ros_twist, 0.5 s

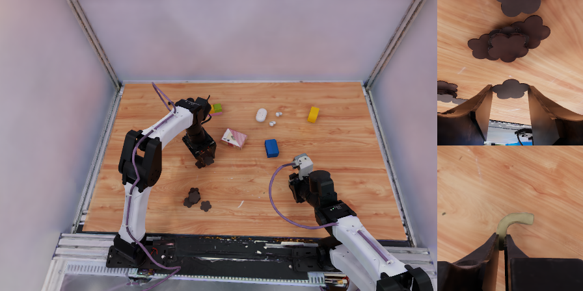R 238 -218 57, 73 35 -59, 43 -90 1, 9. L 353 88 50, -6 -10 -99, 57 -82 5, 40. Camera -144 -19 973, 51 6 -86, 2 -100 -5

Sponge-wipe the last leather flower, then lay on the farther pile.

right_twist: {linear: {x: -0.002, y: -0.002, z: -0.001}, angular: {x: 0.00, y: 0.00, z: 0.00}}
right_gripper: {position: 0.000}
left_twist: {linear: {x: 0.010, y: 0.006, z: -0.010}, angular: {x: 0.03, y: -0.03, z: 0.02}}
left_gripper: {position: 0.027}
